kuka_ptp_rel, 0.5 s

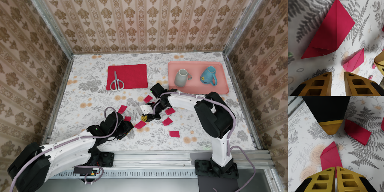R joints 41 119 74 -30 -47 -70, 220 68 39, -37 66 -66, 87 49 0, 0. L joints -42 54 11 -7 8 -81, 168 138 22, 39 -51 -77, 50 -59 64, 14. Camera -93 20 851, 49 6 -87, 8 -100 -2

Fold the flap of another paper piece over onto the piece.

R: PTP_REL {A1 -0.10, A2 -0.03, A3 0.06, A4 -0.16, A5 -0.02, A6 -0.13}
L: PTP_REL {A1 -0.36, A2 0.21, A3 0.04, A4 -0.23, A5 -0.48, A6 -0.21}
L: GRIP(14.9)
